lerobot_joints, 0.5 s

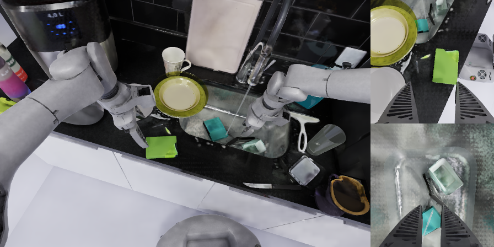R joints 56 -4 -153 -67 -85 32 -26, 601 -132 -52, 14 2 -99, -93 35 -12, 45. L joints -39 66 96 -94 -22 32 -72, 537 282 76, 4 -26 -96, -99 -13 -1, 103. Camera 173 218 734, 51 -11 -86, -8 -99 8
{"right_j1.pos": 56.1, "right_j2.pos": -4.5, "right_j3.pos": -152.8, "right_j4.pos": -66.9, "right_j5.pos": -85.2, "right_j6.pos": 32.4, "right_j7.pos": -26.0, "right_grip.pos": 38, "left_j1.pos": -39.4, "left_j2.pos": 66.4, "left_j3.pos": 95.5, "left_j4.pos": -94.4, "left_j5.pos": -21.6, "left_j6.pos": 32.0, "left_j7.pos": -72.1, "left_grip.pos": 85}

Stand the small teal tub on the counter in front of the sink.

{"right_j1.pos": 56.1, "right_j2.pos": -1.1, "right_j3.pos": -159.7, "right_j4.pos": -68.4, "right_j5.pos": -116.4, "right_j6.pos": 13.1, "right_j7.pos": -41.9, "right_grip.pos": 30, "left_j1.pos": -39.4, "left_j2.pos": 66.4, "left_j3.pos": 95.5, "left_j4.pos": -94.4, "left_j5.pos": -21.6, "left_j6.pos": 32.0, "left_j7.pos": -72.1, "left_grip.pos": 87}
